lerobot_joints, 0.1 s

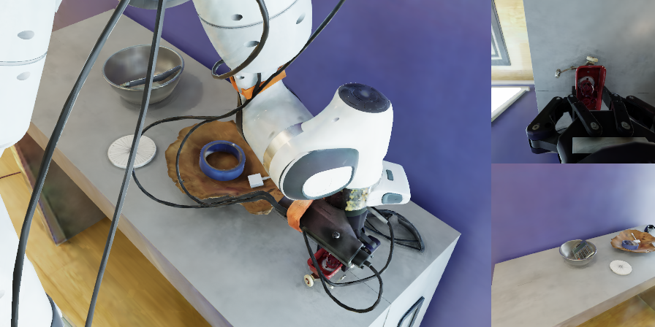R joints -16 26 -4 -136 5 164 -20, 462 -174 38, 0 0 -100, 7 100 0, 50. Camera -42 -422 788, 53 48 -70, 67 -74 0
{"j1.pos": -15.9, "j2.pos": 26.4, "j3.pos": -3.8, "j4.pos": -136.3, "j5.pos": 5.1, "j6.pos": 163.5, "j7.pos": -19.7, "grip.pos": 57}

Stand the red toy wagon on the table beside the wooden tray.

{"j1.pos": -16.0, "j2.pos": 26.2, "j3.pos": -3.8, "j4.pos": -136.8, "j5.pos": 5.1, "j6.pos": 163.8, "j7.pos": -19.8, "grip.pos": 100}
